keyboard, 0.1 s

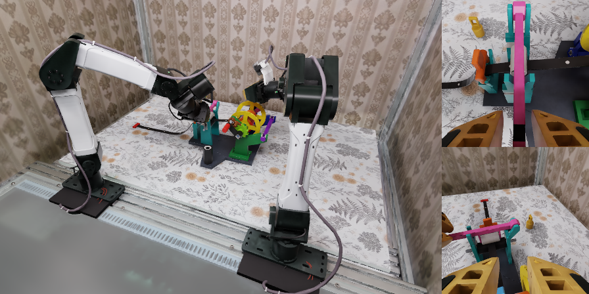R 92 363 853, -76 28 58, 60 -1 80, 22. L -72 440 811, 24 66 71, 95 1 -33, 24. Camera 598, 0 58 82, 100 0 0

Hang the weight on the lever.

-
